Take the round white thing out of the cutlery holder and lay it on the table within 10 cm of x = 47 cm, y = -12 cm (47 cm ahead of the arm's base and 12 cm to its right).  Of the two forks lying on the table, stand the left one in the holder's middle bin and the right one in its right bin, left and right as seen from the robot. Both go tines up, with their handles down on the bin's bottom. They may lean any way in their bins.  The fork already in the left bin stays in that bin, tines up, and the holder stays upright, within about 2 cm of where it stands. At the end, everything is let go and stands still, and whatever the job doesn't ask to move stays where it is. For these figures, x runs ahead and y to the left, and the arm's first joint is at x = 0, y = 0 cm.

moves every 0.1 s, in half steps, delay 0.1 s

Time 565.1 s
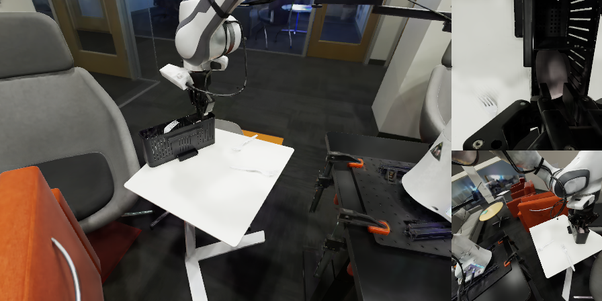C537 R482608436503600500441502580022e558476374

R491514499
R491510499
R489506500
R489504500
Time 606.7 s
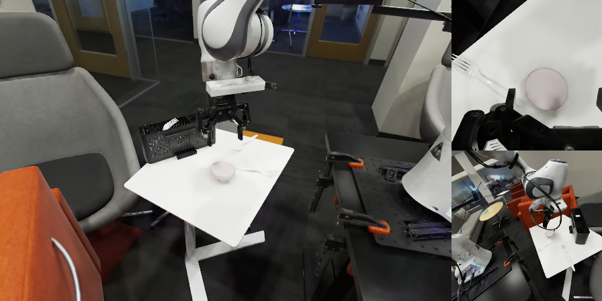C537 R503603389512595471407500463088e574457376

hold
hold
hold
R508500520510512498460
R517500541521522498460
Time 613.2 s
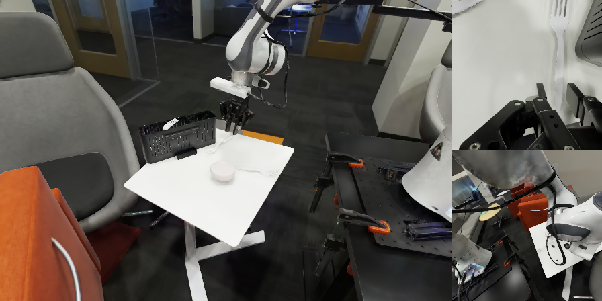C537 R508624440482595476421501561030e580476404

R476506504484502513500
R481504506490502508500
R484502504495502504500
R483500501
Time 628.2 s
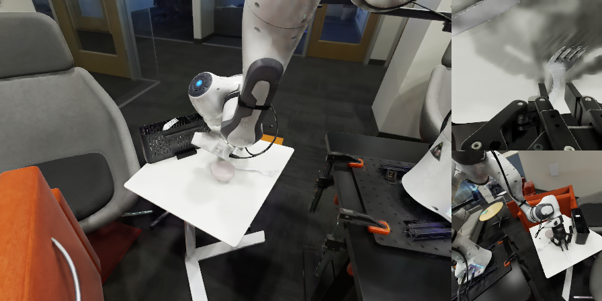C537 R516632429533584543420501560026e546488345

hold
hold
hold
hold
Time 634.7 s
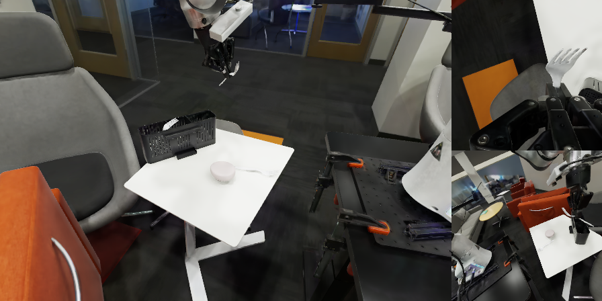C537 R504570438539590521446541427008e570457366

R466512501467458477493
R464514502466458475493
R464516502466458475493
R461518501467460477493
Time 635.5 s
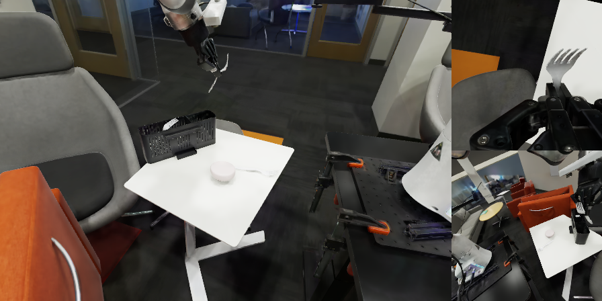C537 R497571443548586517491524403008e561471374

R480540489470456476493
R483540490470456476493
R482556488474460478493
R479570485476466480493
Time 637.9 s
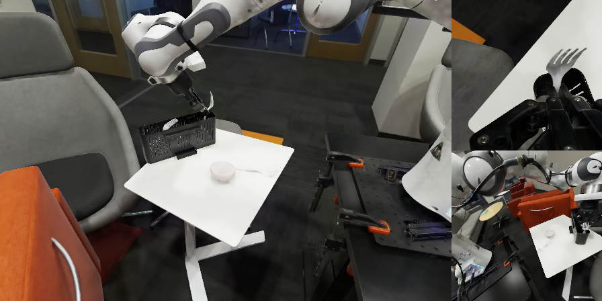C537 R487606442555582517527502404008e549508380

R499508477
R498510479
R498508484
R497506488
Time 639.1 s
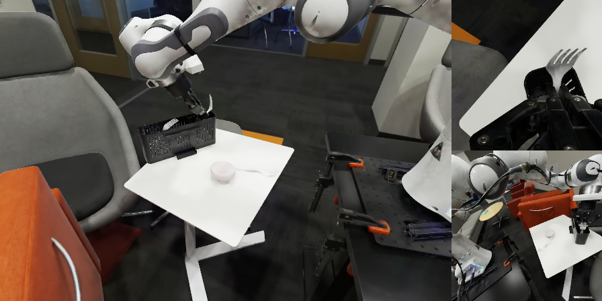C537 R487607440557581515526500404008e548511380

hold
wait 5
R502500499500500500518
R502500499500500500518
R502500499500500500517
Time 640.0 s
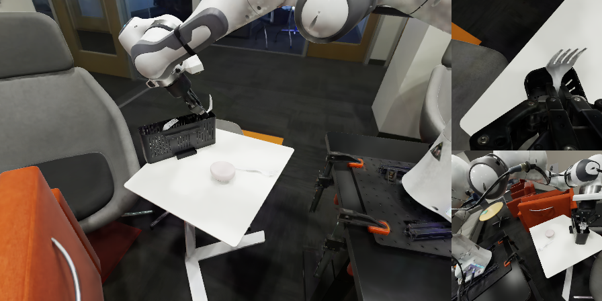C537 R487607440557581516526500404013e548511380

R502500499500500500507
hold
hold
hold
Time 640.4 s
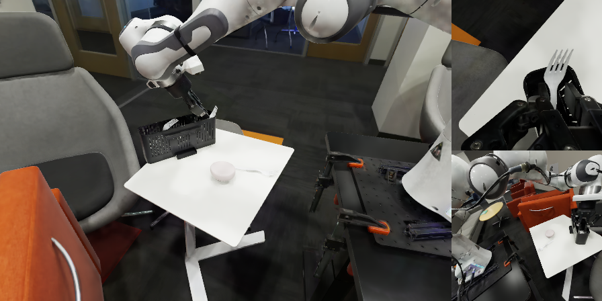C537 R487607439557581516526500403026e548511380

hold
hold
hold
hold
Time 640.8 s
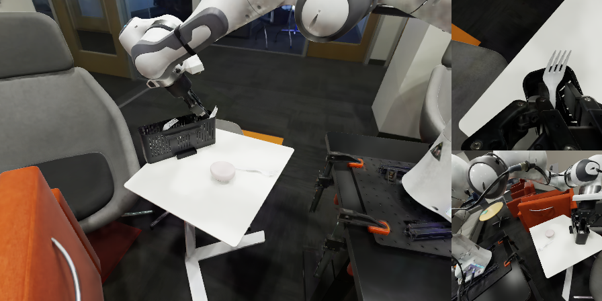C537 R487607439557581516526500403025e548510380

R486478497
R474454496
R477430477500502506500
R488412462498504512500
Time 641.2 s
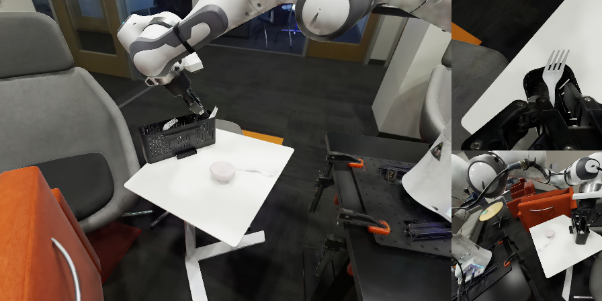C537 R485604439556581516526501404025e548508379

R515430448497510519511
R529454451497510519511
R560476440495514524508
R565496443495512519500
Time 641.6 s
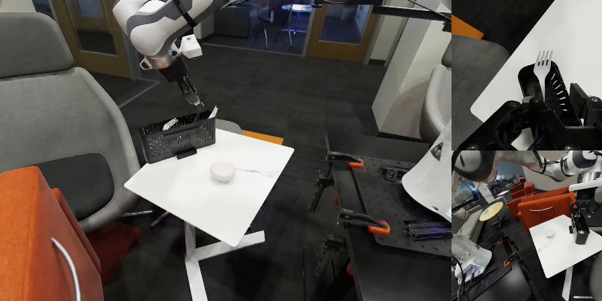C537 R483594435549586515523505403037e551493377

R578506433496514526500
R587510423493516531500
R575506430494512528500
R578502428494514533500
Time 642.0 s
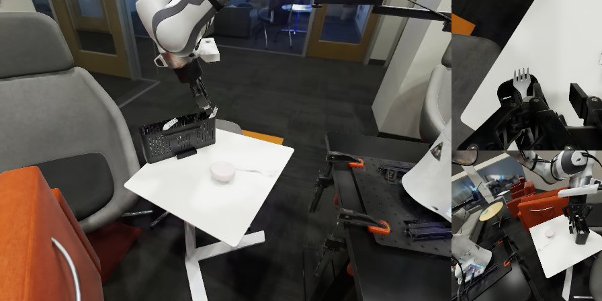C537 R492596429539591512514507401036e558475374

R576504427496514536500
R561504438496512532500
R563510437497514534500
R558514437498514538500
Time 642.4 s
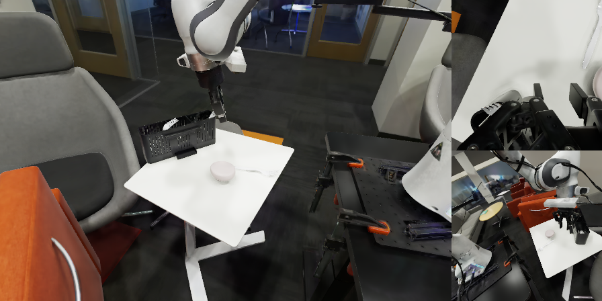C537 R502599421526596508505507400036e568461372

R545514447499512533500
R547520446499512533500
R545526447499514535500
R532522456500510530500
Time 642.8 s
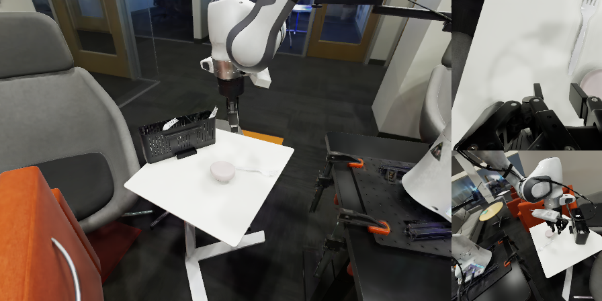C537 R511603413510599506496507400036e575454371

R534530458499512533500
R532536456500512537500
R522530465500510532500
R521536467500510530500
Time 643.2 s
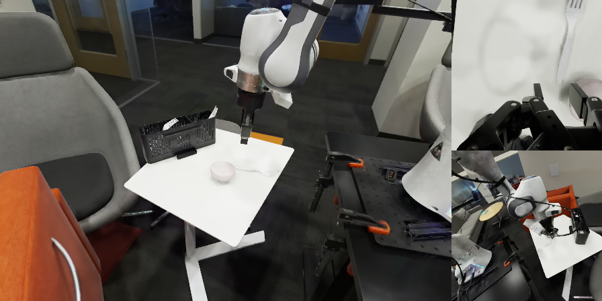C537 R519609406494600507486506401036e579452372

R511536474499508529500
R502540478498506527500
R498540484498504522500
R490538487500504520500
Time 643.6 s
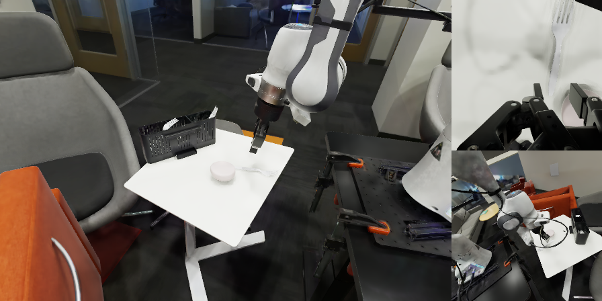C537 R526614402482598508479504402036e579454377

R482534488499502518500
R478530490498502516500
R475526491497500514500
R474524494499500513500
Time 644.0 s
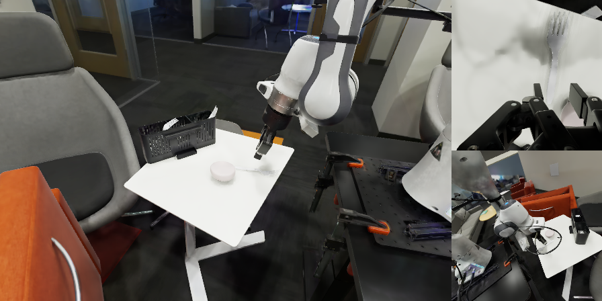C537 R529617400476597509475503403036e577458382

R473524492499500513500
R475524491499500513500
R473522492498498512500
R470518495497496508500
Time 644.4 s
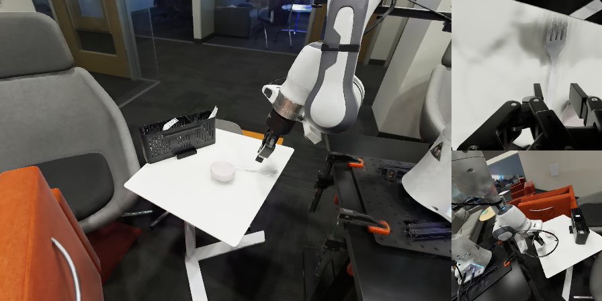C537 R530619399472595510473502404036e576461384

R466514497496496506500
R462508498496494506500
R461506499499494507500
R461508501499494507500
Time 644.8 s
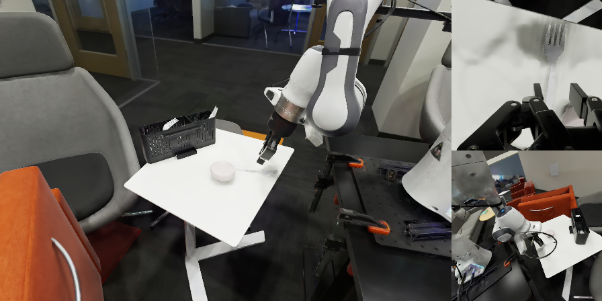C537 R531620398471595510473502404036e575462386

R467508503498496505500
R474510504
R484510504
R494506502
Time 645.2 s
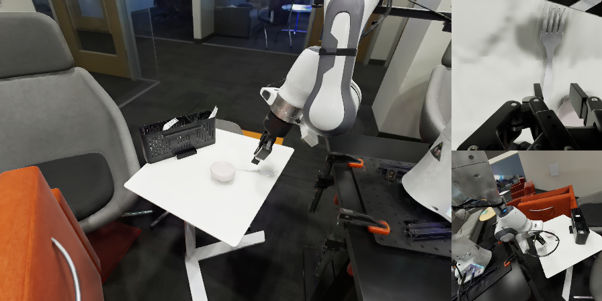C537 R527621398468594509474500403036e575464387

hold
hold
R503496497
R504496498
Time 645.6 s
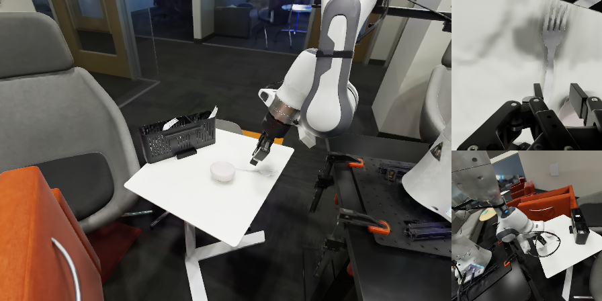C537 R526622398468594508474500403036e574465388

R504496498
R504496498
R504496498
R504496498
R504496498
R504496498
R504514498500498500490
R502528499500498500490
R502536499500498500493
R501544502
R496546506
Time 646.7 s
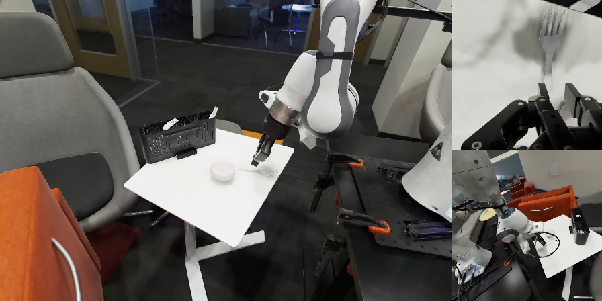C537 R527623397469595507475499403026e574466389

R491544510
R492542512
R492536512505496502500
R492536512505496502500
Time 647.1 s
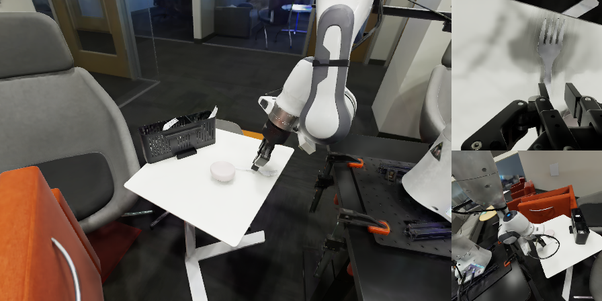C537 R527627397470595506474498403026e572469390

R492534512505496502500
R492530512505496502500
R492526512506496504500
R493520514506496504500
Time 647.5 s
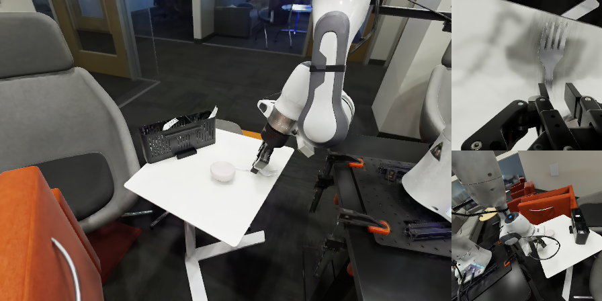C537 R527630397470595506474498403026e570472391

R495518513506496504500
R495516513505496502500
R495514513505496502500
R495514509
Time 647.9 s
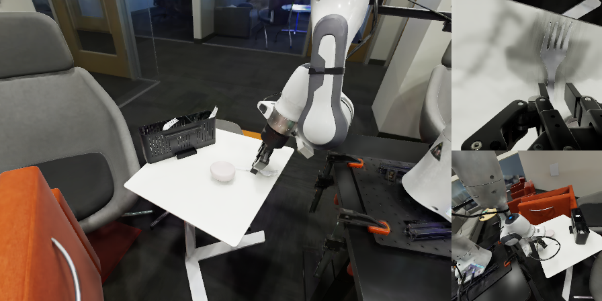C537 R527631397469595507475499403026e569473392

R496512506
R496508502
hold
hold
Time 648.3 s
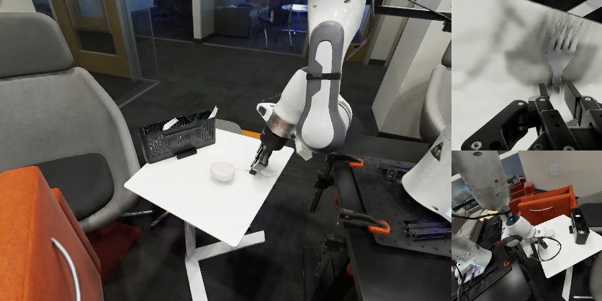C537 R526633398468595508476500403026e568475392

hold
hold
R502498499500502500474
R502498499500502500474
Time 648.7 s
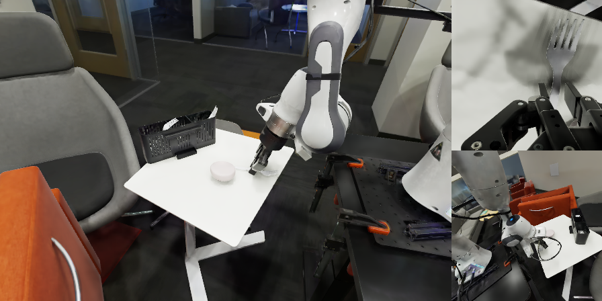C537 R526633398468594508476500403024e568476392

R504498498499502498478
R504500500499502498488
R504498500499502498491
R504498500499502498491
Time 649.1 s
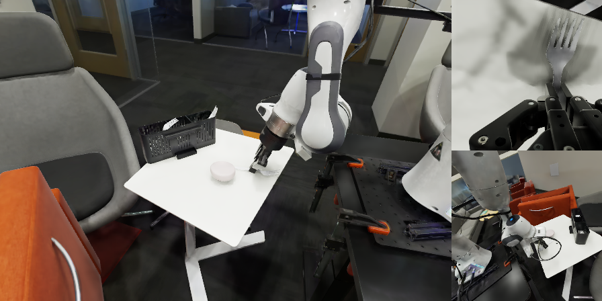C537 R525633398468594508476500403009e568475392

R504498500499502498491
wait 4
R504480498
R504462498
R504436498
R501412497
R502424495
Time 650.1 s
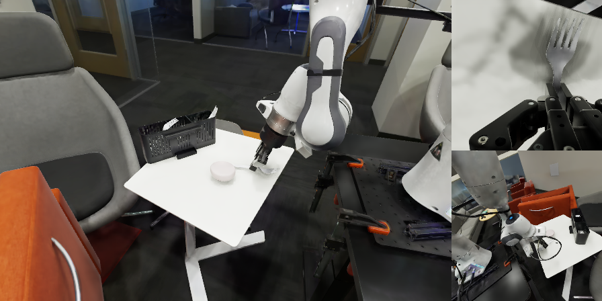C537 R526630399469595508475500403009e569472391

R503442492
R504464488
R503480486
R498488486
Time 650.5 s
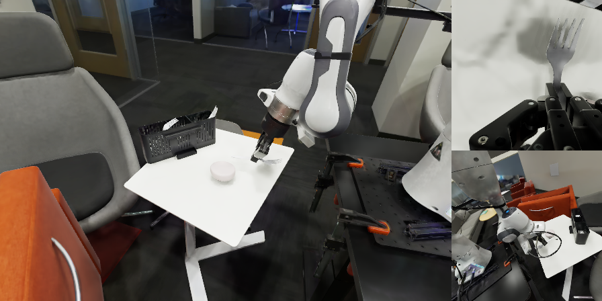C537 R526622400469595509475501403009e573465387

R497490488
R496490491
R498492494
R499494498
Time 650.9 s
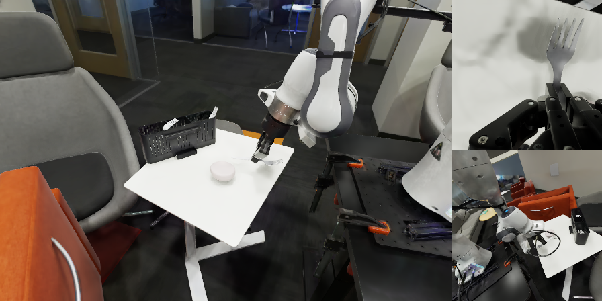C537 R526622398469595509475501403009e574464387

hold
hold
hold
hold
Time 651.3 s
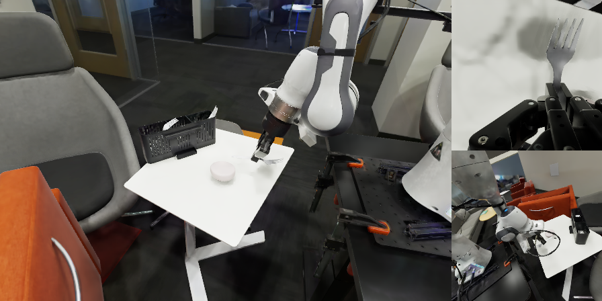C537 R526621398469595508475500403009e574464387

hold
hold
R492468506502490490491
R485436515504482479491
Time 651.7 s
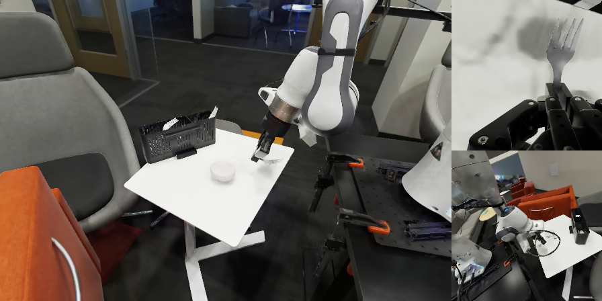C537 R526621398469595508475500403009e575462386

R471396525508472468491
R461366536513466464491
R456348536514464462491
R457346531514464462491
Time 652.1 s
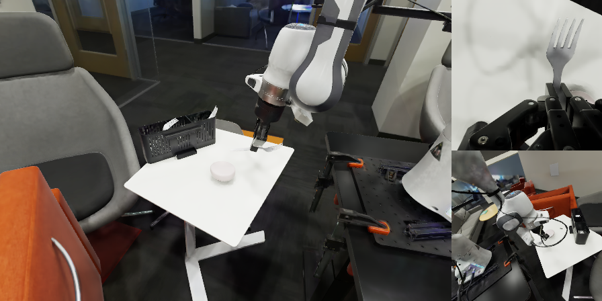C537 R524610401484599507488505401009e582452376

R456356534514462460491
R450368542514464460491
R437386557514464460491
R421402565511464459491
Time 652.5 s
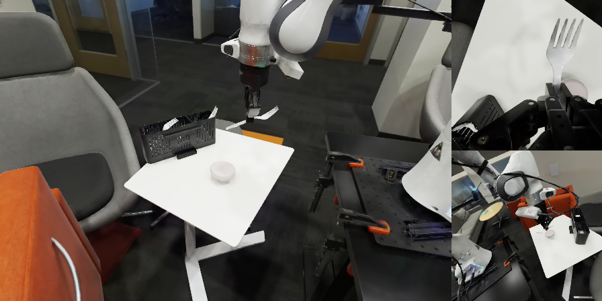C537 R519588405504599512508511401009e592442363

R410432570510466461491
R404456570509468464491
R403484564508470468491
R399506564506470467491
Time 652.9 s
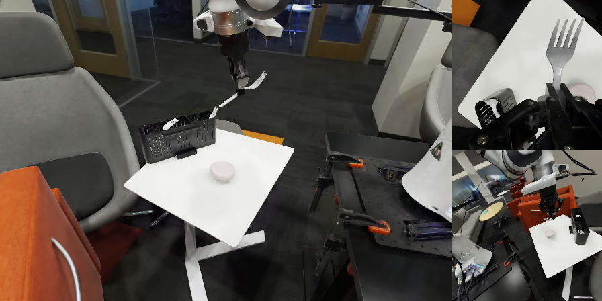C537 R512572415520596519525514404009e590443362

R394518564506470467491
R393522560505472470491
R389524561505470470491
R387524562506470467491
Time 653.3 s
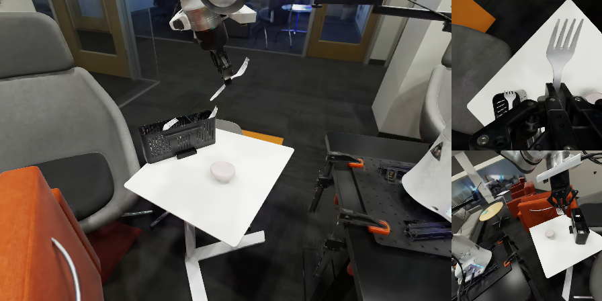C537 R503569424532591525538512408009e578451365

R389524557505470470491
R384534555507470469491
R379542553506470467491
R386548548505472470491
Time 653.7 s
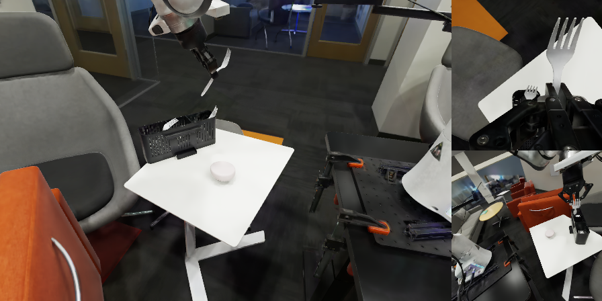C537 R493568433542585533550509414009e565463368

R395576524504472472491
R408600502503474475491
R418614486503476477491
R425620475502480484491
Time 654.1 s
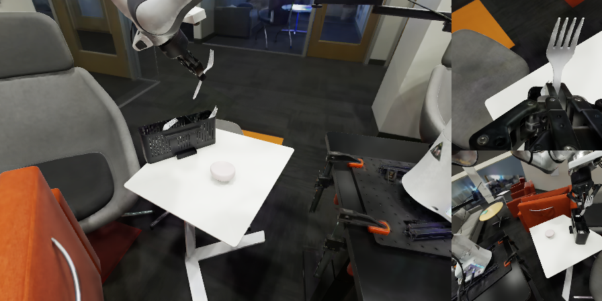C537 R484574438550578539559503419009e554479370

R429622469502484490491
R433620469500488496491
R444596476499490498491
R449588476499492498491
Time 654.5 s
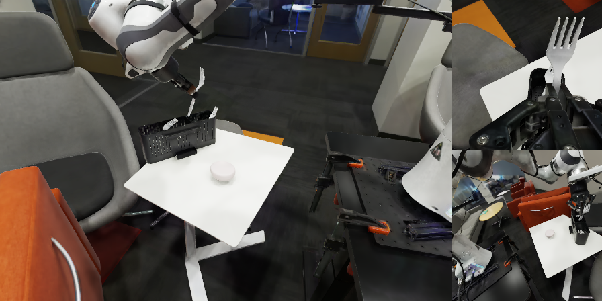C537 R478587435552574542562501422009e548494369

R452582474498492501491
R454578472498492501491
R456578468496492502491
R461570469496494502491
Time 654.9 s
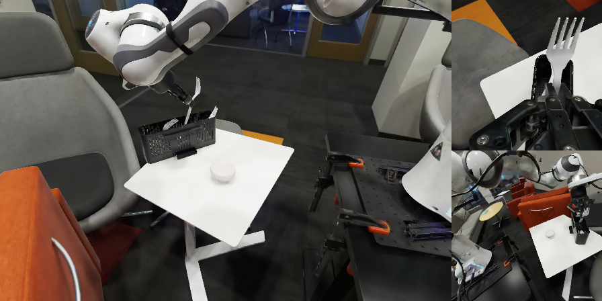C537 R475594435552573543563501422009e546503369

R463566468496494502491
R465560469496494502491
R466560466494494502491
R468560466494494502491
